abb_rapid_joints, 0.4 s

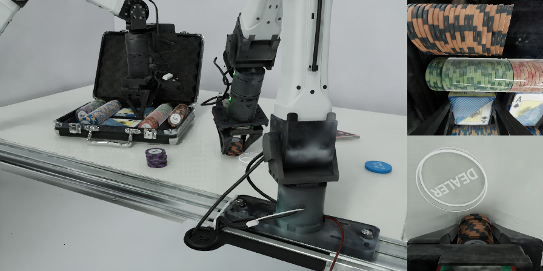R joints 38 96 44 -17 -2 -6, 257 -188 14, 25 25 -94, -71 71 0, 40. L joints -42 130 103 -61 1 31, 333 103 41, 3 -4 -100, -96 -29 -2, 64. Camera -497 -514 318, 84 44 -32, 47 -88 1
T_ROB_R: MoveAbsJ [38.4,96.4,44.4,-17.5,-2.2,-6.4], vmax, fine, tool0;
T_ROB_R: g_MoveTo 39.7;
T_ROB_L: MoveAbsJ [-41.7,129.6,103.3,-60.8,1.1,30.5], vmax, fine, tool0;
T_ROB_L: g_MoveTo 64.3;

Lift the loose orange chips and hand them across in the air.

T_ROB_R: MoveAbsJ [38.6,97.5,44.0,-18.0,-2.0,-6.2], vmax, fine, tool0;
T_ROB_R: g_MoveTo 37.7;
T_ROB_L: MoveAbsJ [-41.6,130.0,103.4,-63.2,0.1,30.7], vmax, fine, tool0;
T_ROB_L: g_MoveTo 61.9;
